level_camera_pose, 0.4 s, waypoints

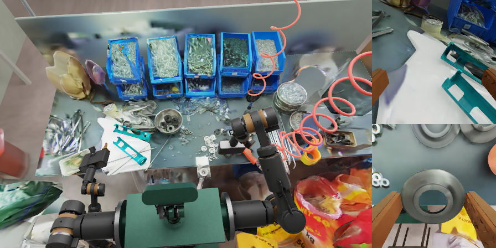R 233 1251 474, -1 100 0, 100 1 7, 46. L -496 1165 488, -5 40 92, 94 -30 18, 72. Camera 1305, -1 88 48, 100 1 0
R558813369499600500600501507046 L376791372495540592594470518072

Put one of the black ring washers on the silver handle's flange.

R542801357500600500600500507041 L376791372494540592594470518072
